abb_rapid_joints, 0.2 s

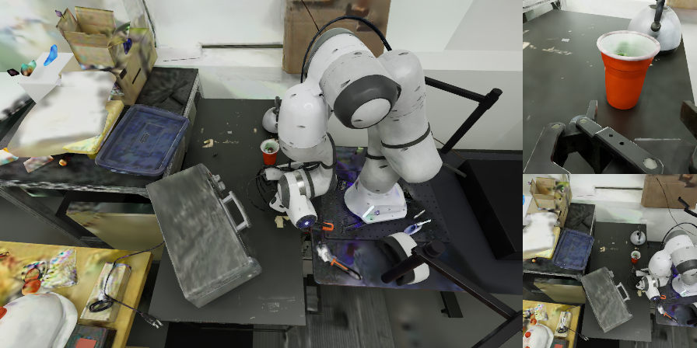R joints 17 28 -4 -155 -94 113 1, 324 -147 62, 25 -89 -38, -96 -28 2, 89. Camera 369 496 950, 2 -56 -83, -100 -3 0
MoveAbsJ [16.7,28.0,-4.0,-155.3,-93.8,113.4,1.4], vmax, fine, tool0;
g_MoveTo 88.8;

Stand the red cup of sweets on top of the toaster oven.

MoveAbsJ [17.2,32.1,-4.2,-152.7,-94.1,111.1,4.1], vmax, fine, tool0;
